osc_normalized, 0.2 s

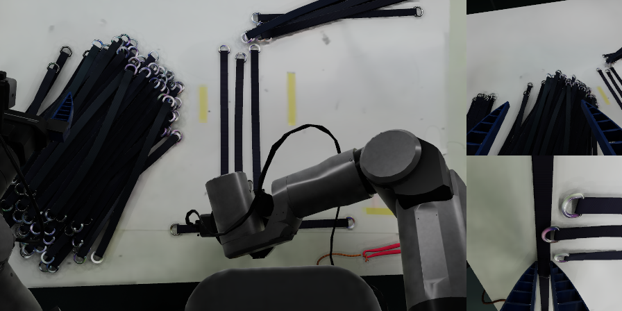R 216 -62 13, 1 -19 -98, 100 0 1, 16. L 431 321 250, 78 -22 -59, -25 -97 2, 102. Camera 144 8 1172, 18 -1 -98, -4 -100 0

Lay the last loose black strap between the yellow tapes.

[-0.001, -0.022, 0.054, 0.000, 0.002, 0.090, 1.00, 0.000, 0.000, 0.000, 0.000, 0.000, 0.000, -1.00]
